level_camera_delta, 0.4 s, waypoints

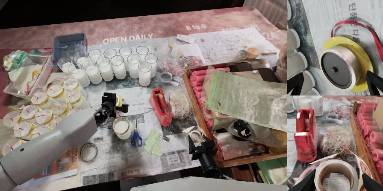R 242 669 145, -14 33 93, 98 -7 17, 54. L -177 742 354, 7 77 64, -8 64 -76, 88. Base. Head -10 62. Camera 802, 0 88 47, 100 0 0

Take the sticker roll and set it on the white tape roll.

R478479523503489490475 L501455490497499492502
